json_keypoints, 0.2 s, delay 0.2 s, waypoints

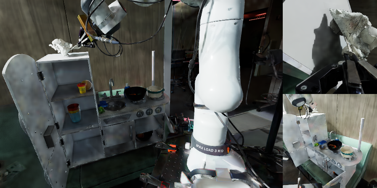R 735 -133 455, 88 6 -47, 47 2 88, 9. Camera 17 516 418, 42 -85 -31, -90 -43 -4
{"arm": {"points": [628.8, -140.1, 510.7, 727.9, -133.0, 441.8, 741.4, -132.4, 467.5]}}

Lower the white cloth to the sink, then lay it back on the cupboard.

{"arm": {"points": [618.8, -140.1, 489.7, 714.6, -132.3, 417.2, 725.3, -131.5, 434.2]}}
